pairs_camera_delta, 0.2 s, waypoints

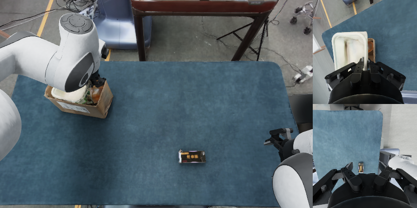R 327 159 527, 1 38 92, 2 92 -38, 85. L -257 -78 716, -25 31 92, 92 36 13, 7. Camera 867, 0 -39 -92

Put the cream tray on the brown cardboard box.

R: position x=-1 y=+0 z=+0 | L: position x=-13 y=-4 z=+8 rotation rx=+0.4 ry=-0.7 rz=-1.4 grip=-7
